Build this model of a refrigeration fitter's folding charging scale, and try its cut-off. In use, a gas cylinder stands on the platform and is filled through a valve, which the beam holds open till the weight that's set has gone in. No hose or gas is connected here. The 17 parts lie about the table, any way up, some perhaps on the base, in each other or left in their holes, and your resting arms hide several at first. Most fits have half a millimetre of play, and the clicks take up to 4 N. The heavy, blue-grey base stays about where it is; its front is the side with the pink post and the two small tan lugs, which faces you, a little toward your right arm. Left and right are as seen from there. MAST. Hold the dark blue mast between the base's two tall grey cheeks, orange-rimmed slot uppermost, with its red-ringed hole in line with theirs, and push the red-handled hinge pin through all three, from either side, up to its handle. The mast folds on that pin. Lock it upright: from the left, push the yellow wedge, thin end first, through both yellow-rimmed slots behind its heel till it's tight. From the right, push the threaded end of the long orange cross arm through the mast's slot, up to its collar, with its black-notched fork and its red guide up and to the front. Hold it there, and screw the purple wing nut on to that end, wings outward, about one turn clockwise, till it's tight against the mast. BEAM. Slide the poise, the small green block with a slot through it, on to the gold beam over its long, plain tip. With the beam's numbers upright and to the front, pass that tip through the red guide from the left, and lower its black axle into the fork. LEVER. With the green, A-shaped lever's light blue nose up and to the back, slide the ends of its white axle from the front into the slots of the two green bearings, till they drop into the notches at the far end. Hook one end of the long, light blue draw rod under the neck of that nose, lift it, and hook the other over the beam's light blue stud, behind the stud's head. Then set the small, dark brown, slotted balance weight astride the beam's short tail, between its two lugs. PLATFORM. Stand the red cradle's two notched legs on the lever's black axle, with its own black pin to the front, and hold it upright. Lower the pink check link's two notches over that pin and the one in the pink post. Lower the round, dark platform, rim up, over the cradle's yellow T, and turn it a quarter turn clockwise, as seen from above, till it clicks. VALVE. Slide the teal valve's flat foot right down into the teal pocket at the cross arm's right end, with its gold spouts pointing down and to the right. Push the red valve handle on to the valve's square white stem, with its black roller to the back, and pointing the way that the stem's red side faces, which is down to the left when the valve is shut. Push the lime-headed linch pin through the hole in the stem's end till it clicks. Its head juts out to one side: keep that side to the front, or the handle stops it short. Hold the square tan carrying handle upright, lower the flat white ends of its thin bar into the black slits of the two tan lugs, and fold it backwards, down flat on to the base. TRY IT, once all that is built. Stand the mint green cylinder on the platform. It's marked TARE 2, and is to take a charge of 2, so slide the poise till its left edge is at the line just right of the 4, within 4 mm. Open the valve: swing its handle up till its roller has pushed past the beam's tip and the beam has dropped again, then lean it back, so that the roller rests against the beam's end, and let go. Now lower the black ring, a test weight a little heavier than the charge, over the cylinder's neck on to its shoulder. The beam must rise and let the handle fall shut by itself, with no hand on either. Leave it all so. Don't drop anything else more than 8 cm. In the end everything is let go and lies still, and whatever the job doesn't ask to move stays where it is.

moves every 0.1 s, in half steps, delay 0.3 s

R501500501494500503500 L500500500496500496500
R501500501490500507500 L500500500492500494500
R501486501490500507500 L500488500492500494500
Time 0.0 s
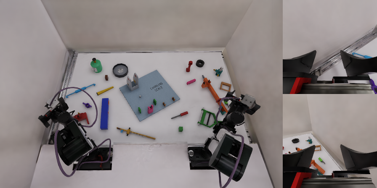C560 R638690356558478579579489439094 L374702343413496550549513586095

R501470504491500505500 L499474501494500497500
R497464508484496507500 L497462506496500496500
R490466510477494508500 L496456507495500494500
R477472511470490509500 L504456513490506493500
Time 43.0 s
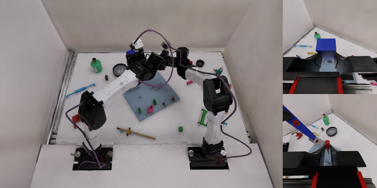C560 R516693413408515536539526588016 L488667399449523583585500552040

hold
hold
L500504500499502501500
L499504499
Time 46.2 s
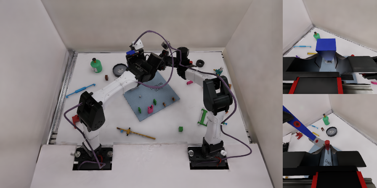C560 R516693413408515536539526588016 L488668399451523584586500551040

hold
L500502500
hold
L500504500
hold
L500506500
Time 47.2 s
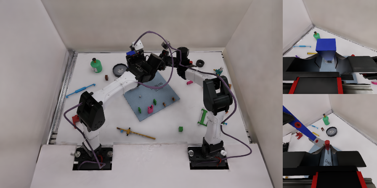C560 R516693413408515536539526588016 L488669399451523584586500551040

L501510501
hold
hold
hold
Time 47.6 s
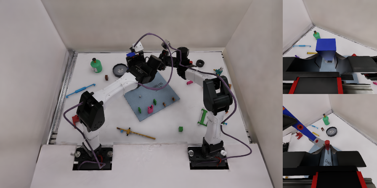C560 R516693413408515536539526588016 L488671399451523584586500551040

hold
L501504501
L501510501497502500500
L501514501
L503518500
L503522500
L503520500
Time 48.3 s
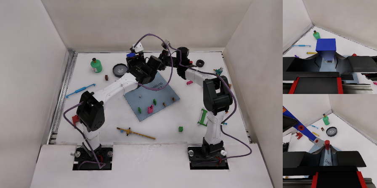C560 R516693413408515536539526588016 L488672399451523584586500551040

L501520501
L503520500
L501520501
L501522501
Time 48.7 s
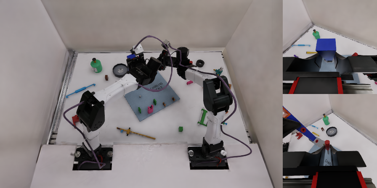C560 R516693413408515536539526588016 L488675399451523584586501550040

L501522501
L501522501
L501524501
L501526501
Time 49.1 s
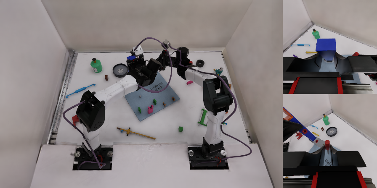C560 R516693413408515536539526588016 L488677399451523584586501550040

L504524502
L504524502
L503524503
L503526503
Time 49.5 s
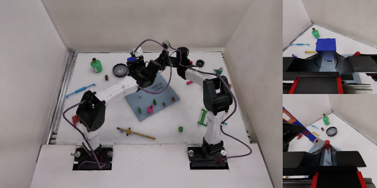C560 R516693413408515536539526588016 L488679399451523584586500550040

L503528503
L503528503
L503528503
L503530503
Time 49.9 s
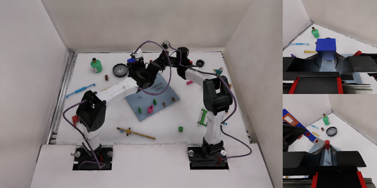C560 R516693413408515536539526588016 L488681399451523584587500550040

L503532503
L503532503
L503534503
L503538503
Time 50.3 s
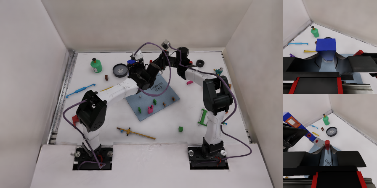C560 R516693413408515536539526588016 L488684399451523584587500550040

L503540503
L504546502494502503500
L506552503493502501500
L500500500500500500500
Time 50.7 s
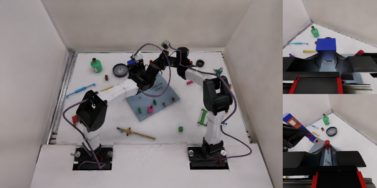C560 R516693413408515536539526588016 L488684399451522584586499550040

hold
hold
hold
L501508501
